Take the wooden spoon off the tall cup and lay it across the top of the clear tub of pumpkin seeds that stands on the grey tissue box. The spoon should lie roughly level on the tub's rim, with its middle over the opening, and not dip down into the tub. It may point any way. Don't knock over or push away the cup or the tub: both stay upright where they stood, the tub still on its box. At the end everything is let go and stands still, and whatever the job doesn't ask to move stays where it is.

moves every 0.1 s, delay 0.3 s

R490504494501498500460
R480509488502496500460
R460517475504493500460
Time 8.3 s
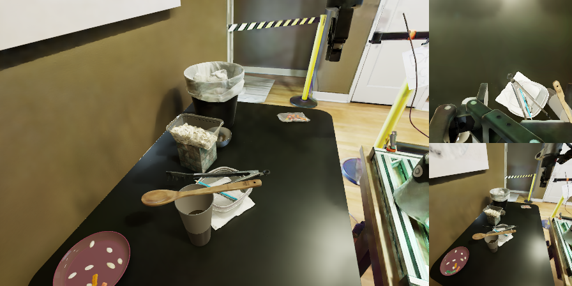C536 R571546391494597477466476409087e671472335

R444525466505490500463
R435530459505489500472
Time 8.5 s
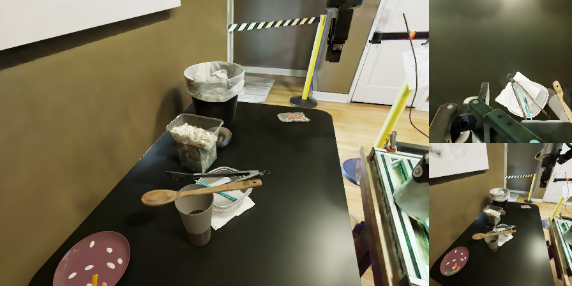C536 R568547390494597478468477408071e671471336

R431532457505490499481
R431532458505490499491
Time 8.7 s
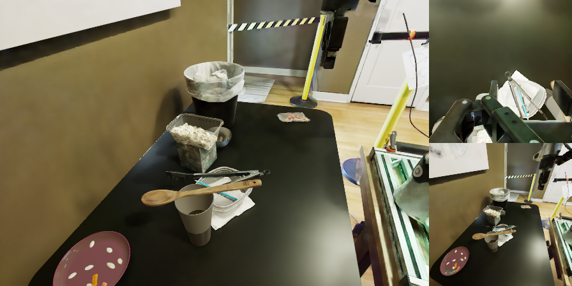C536 R563549386495598480473479406057e668470337

R430531459505490499500
R429529460505490499500
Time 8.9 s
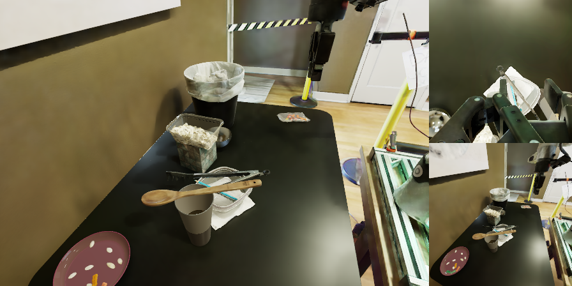C536 R553554379496598483479483404039e663468340

R427527461505490499500
R425527461504490499500
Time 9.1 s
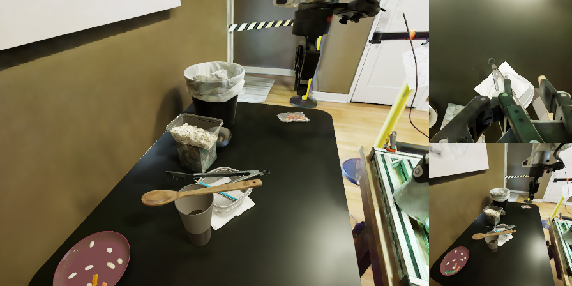C536 R544559373497599486486486402038e656466342

R425528460504490499500
R425532461505490499500
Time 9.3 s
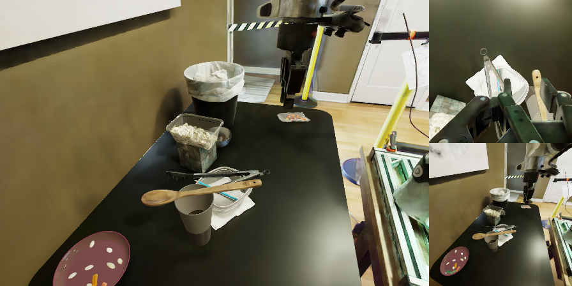C536 R535563367498599489492489401039e648464344

R426536462505490499500
R431545467506490499500
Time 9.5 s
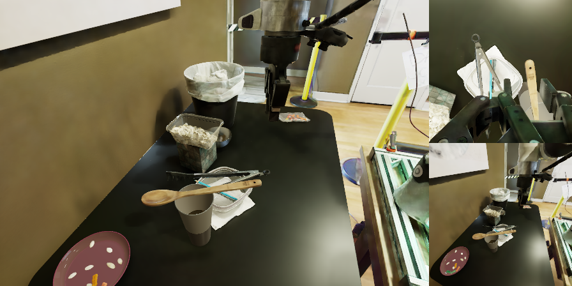C536 R525567360499600492498492400039e638463345

R435552470507489499500
R448555479506492499500
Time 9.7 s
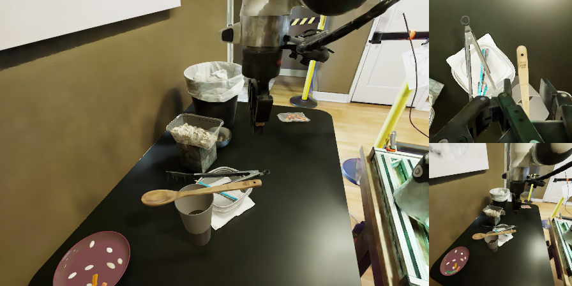C536 R515572354499600493505493400039e627463346

R460555486504495499500
R474544494503498500500
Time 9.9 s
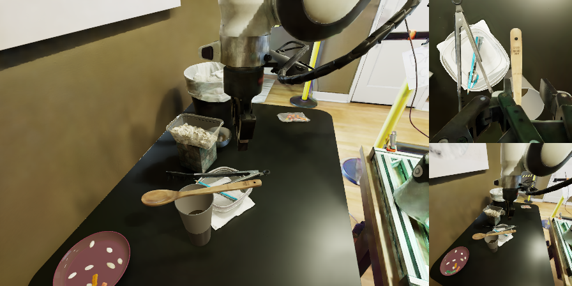C536 R505582347500600497512497401039e614466346

R483533499
R489516501
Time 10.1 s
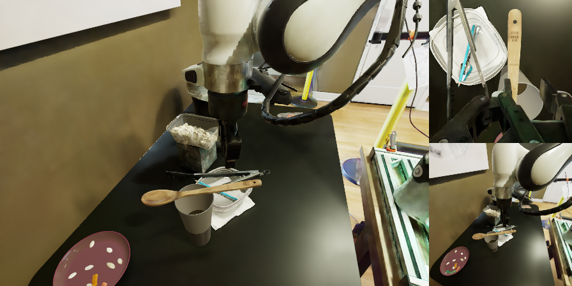C536 R501588345500600498515498401039e608468346

R492505501
R493498501
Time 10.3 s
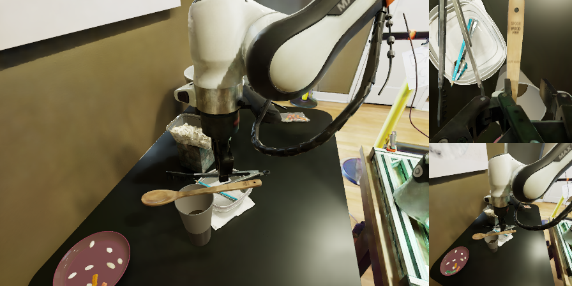C536 R499595345501600499516498401039e602470347

R494496501
R495497501
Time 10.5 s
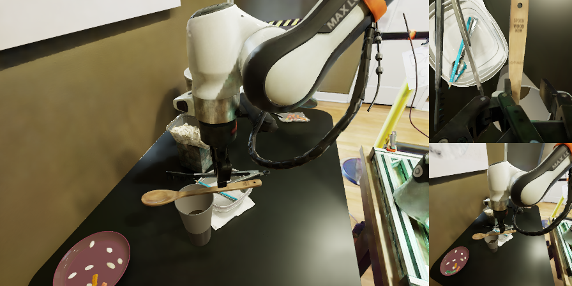C536 R498597345501600499516499401039e600471347

R496498501
R497499500
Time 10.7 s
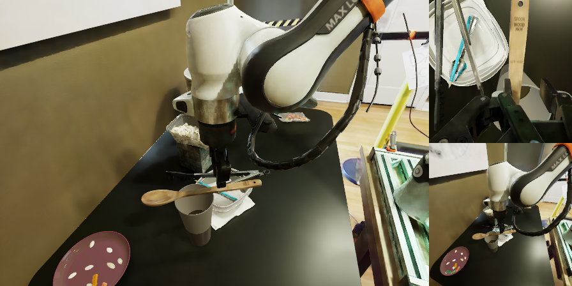C536 R498597345501600499516499401039e600471347

R498500499
hold
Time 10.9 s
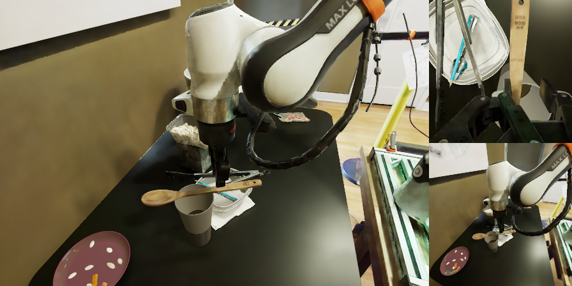C536 R497597345500600499516499401039e600471347

hold
hold
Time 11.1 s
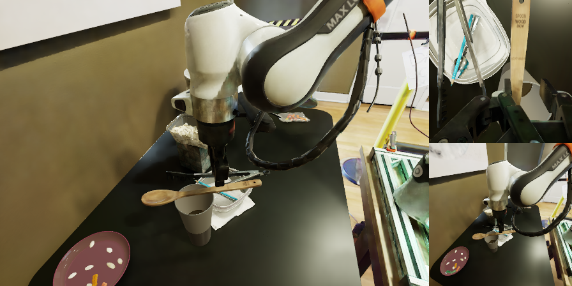C536 R497596345500600500515500401039e600471347

hold
hold
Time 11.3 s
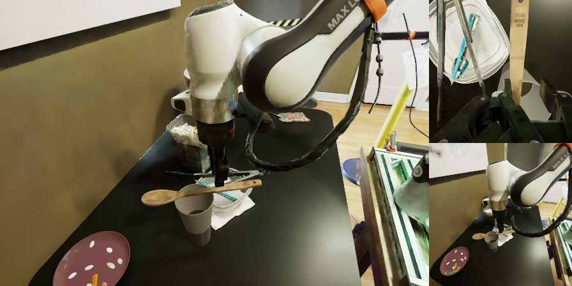C536 R497596345500600500515500401039e600471347

R501508502
R502515503500501500500
R503525504
R505532505500502500500
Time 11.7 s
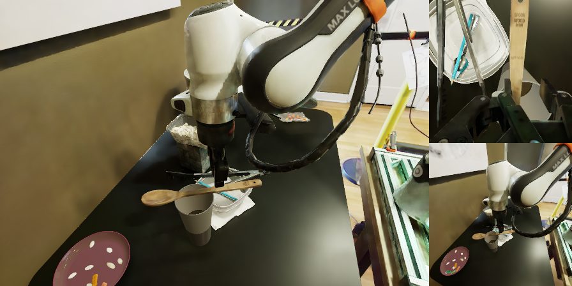C536 R497597345500600500515500401039e600471347

R506533506
R506531506
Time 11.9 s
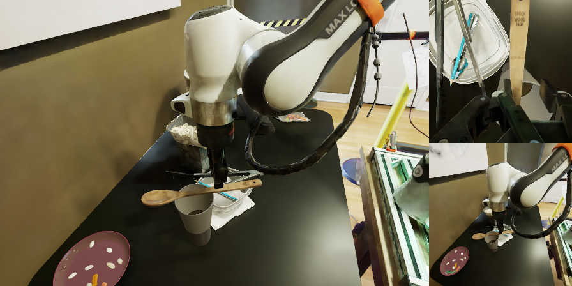C536 R496599345500600500515500401039e598472347

R505523505
R505516504
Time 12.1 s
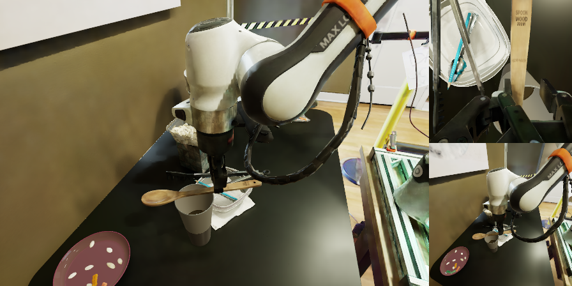C536 R497604345500600500514500401039e596473347

R505510504
R505506504
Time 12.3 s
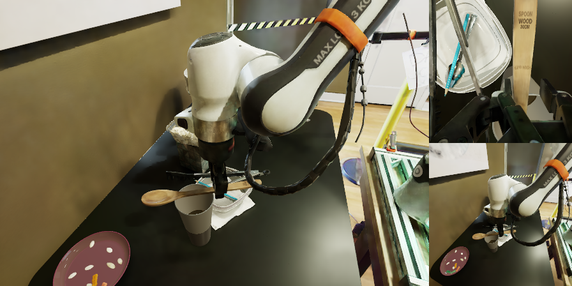C536 R497609345500600500514500401039e594474347

R505503504
R505501504
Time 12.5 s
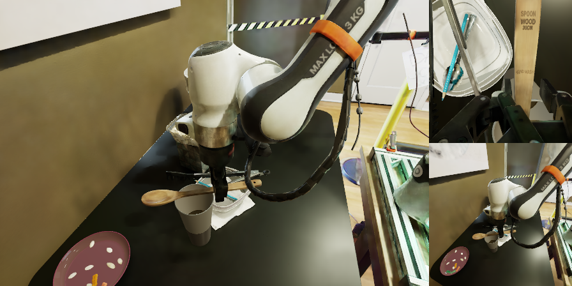C536 R497611345500600500514500401039e592475348

R505500504
R505500504
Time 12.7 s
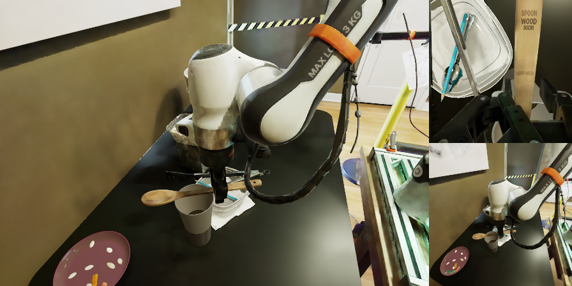C536 R497611345500600500514500401039e592475348

R505500504
R505499503
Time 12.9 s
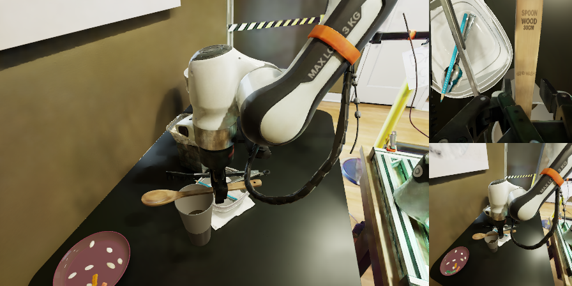C536 R497611345500600500514500401039e592475348

R504498501
R502497500
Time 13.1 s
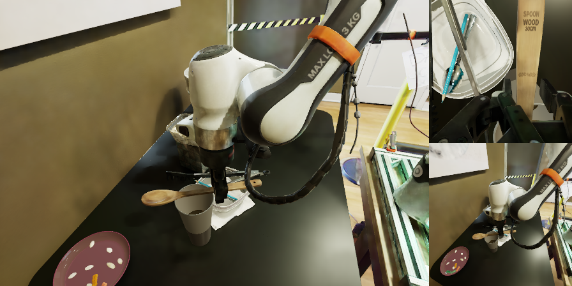C536 R497612346500600500513500401039e592475348

R502496500
R501496500
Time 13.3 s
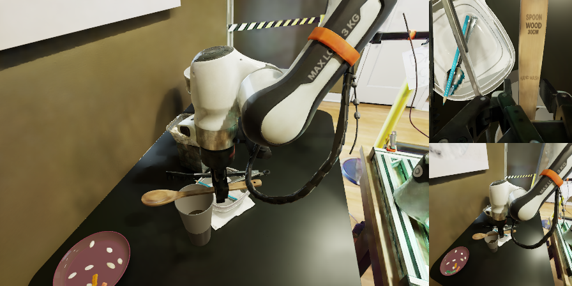C536 R498612346500600500513500401039e592475348

R501497500
hold
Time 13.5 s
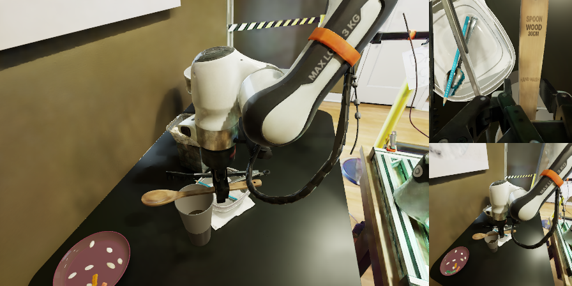C536 R498612346500600500513500401039e592475348

hold
hold
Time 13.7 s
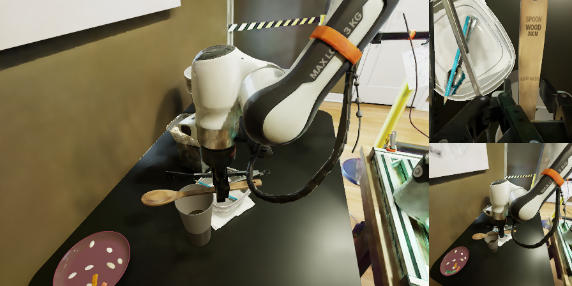C536 R498611346499600500513500401039e593475348

hold
R500501499500500499461
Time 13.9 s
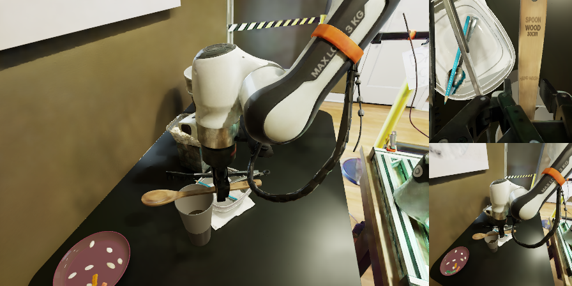C536 R498611346499600500513500401039e593475348

R500501499500500499461
R500501499500500499465
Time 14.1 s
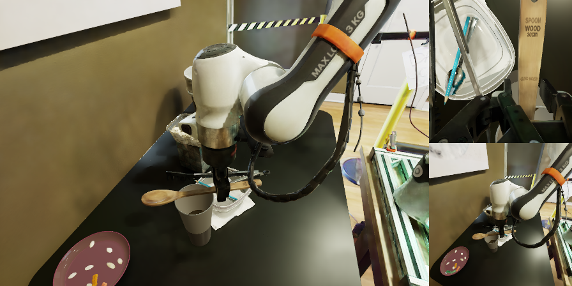C536 R498611346499600500513500401039e593475348

R500501499500500499474
R500501499500500499481
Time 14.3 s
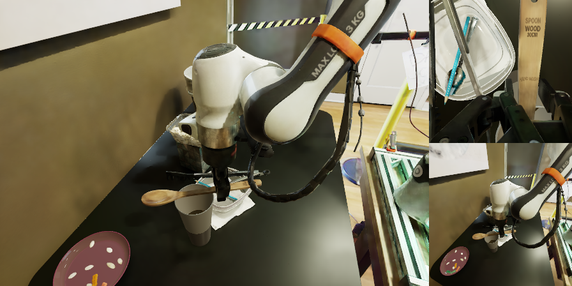C536 R498611346499600500513500401026e593475348

R500501499500500499481
R500501499500500499481
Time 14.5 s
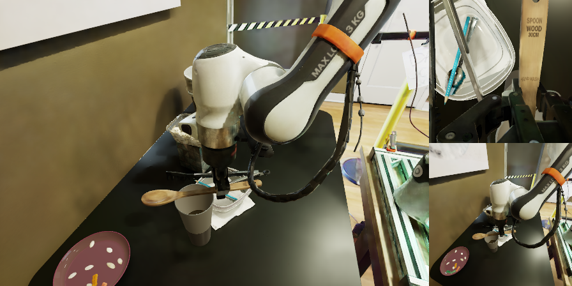C536 R498611346499600500513500401019e593475348

hold
hold
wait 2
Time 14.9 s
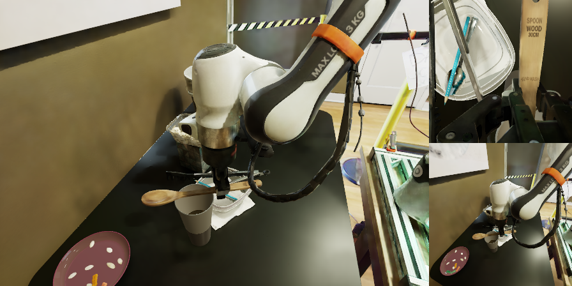C536 R498611346500600500513500401019e593475348

R498493501
R498486501
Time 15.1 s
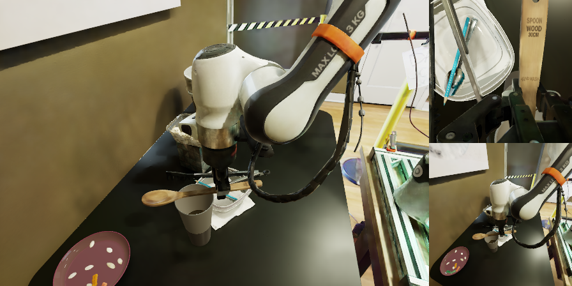C536 R498611346500600500513500401019e593475348

R498468501
R498451500
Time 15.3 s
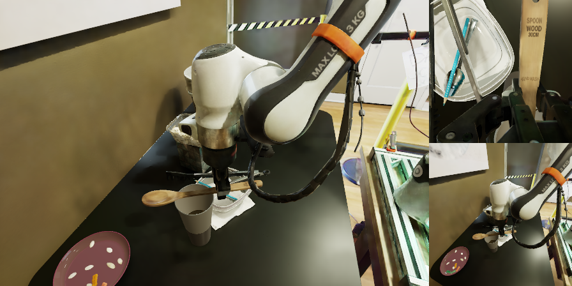C536 R498611346501600500513500401019e593475348

R499446500
R500449499
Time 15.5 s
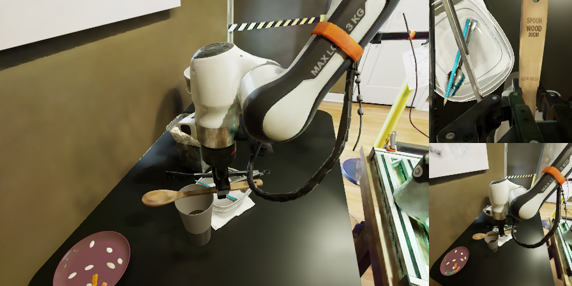C536 R498610346502600501513500401019e594474348

R501465498
R502481497
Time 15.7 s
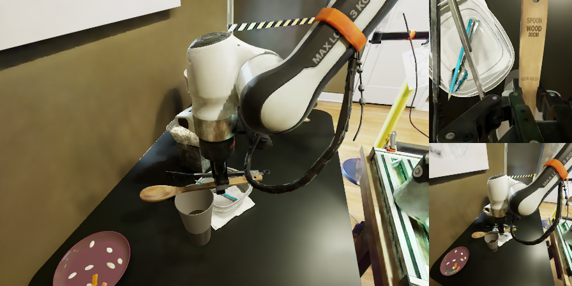C536 R498601347502600502513501401019e598472347

R501493496
R501498496
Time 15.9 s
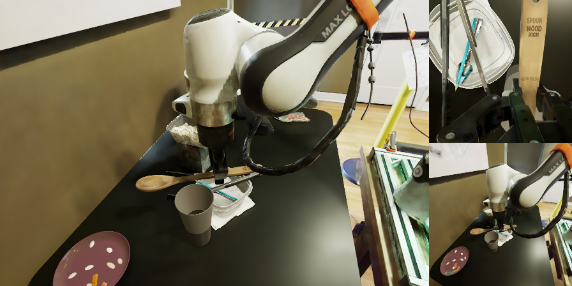C536 R498596347501600502513502401019e600471347

R500499496
R500499496
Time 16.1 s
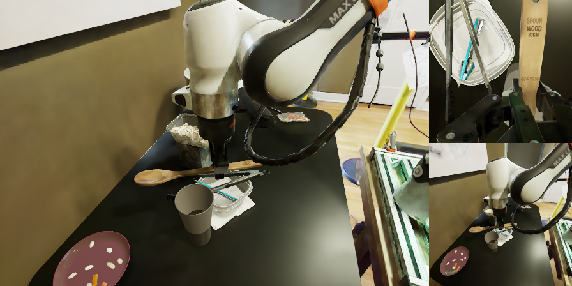C536 R498594347501600502513502401019e601470347

R500499496
R500499497
R500499498
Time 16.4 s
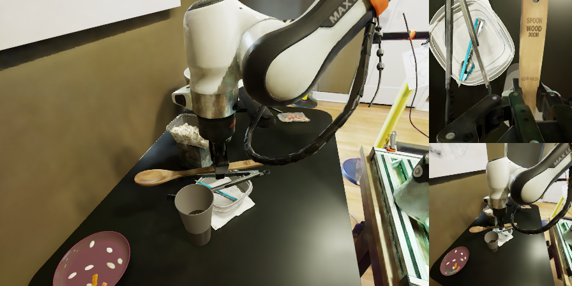C536 R498594347501600502513502401019e601470347

hold
hold
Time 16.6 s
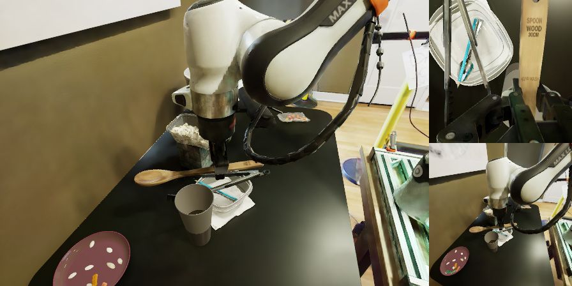C536 R498594346501600501512501401019e601470347

hold
hold
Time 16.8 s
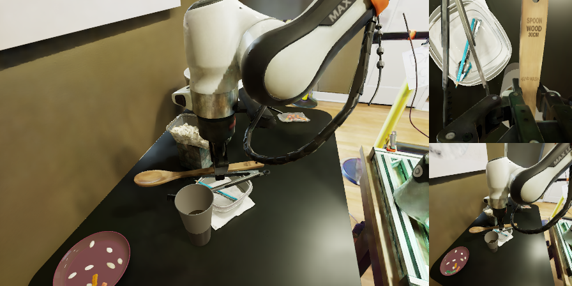C536 R498594346501600500513500401019e601470347

hold
hold
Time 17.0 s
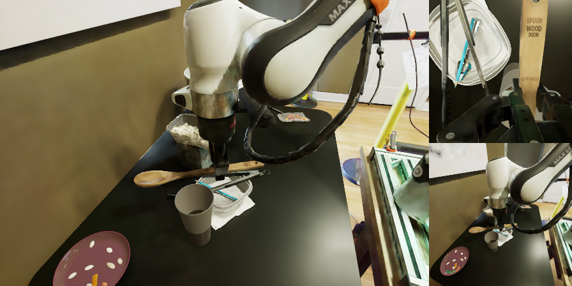C536 R498594346501600500513500401019e602470347

hold
hold
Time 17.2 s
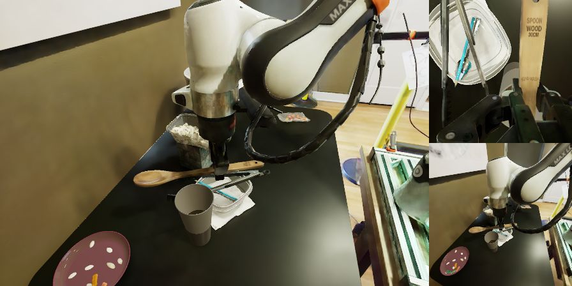C536 R498594346501600500513500401019e602470347

hold
hold
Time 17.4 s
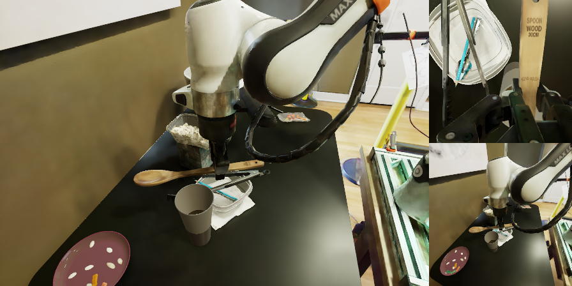C536 R498594346500600500513500401019e602470347

R498490509
R497480518
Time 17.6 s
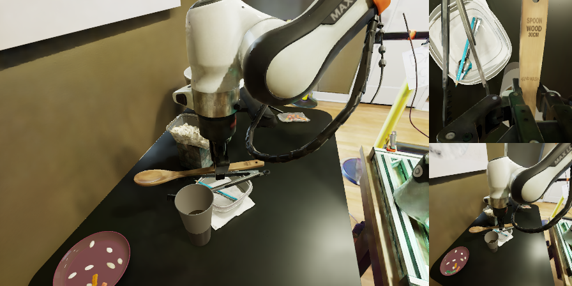C536 R498593347500600500513500401019e603470347

R494467540500508500490
R492458558500515499490
R489462574500521498490
R487470583500524498490
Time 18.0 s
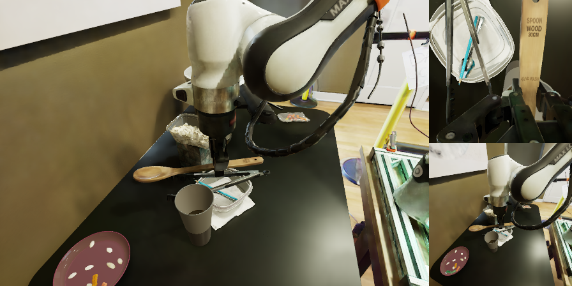C536 R497591350499600500512500401019e604469348

R486484585500525498490
R484495585499526497490
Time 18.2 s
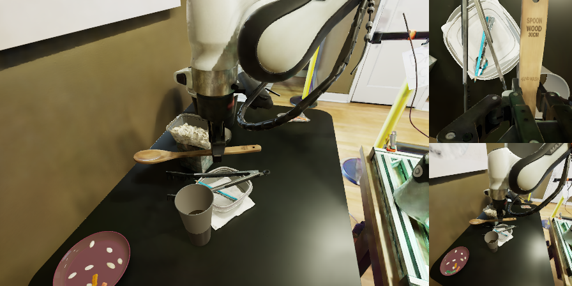C536 R496583364498600500501500400019e606468350

R481505584499526496490
R478511585499527496490
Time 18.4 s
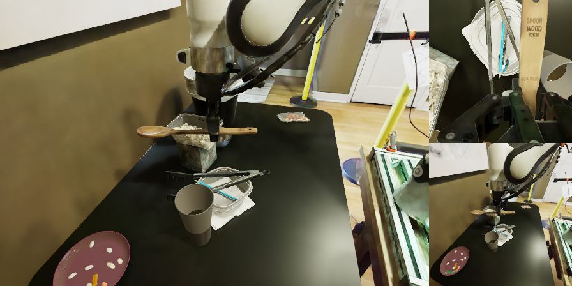C536 R495579377497600500489500401019e606469352

R478515576500523496490
R479517568500519496490
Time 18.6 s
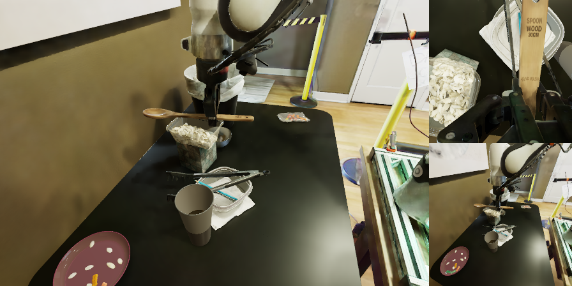C536 R494578387497600500480499402019e604470355

R482516549500513496490
R484514535500509496490
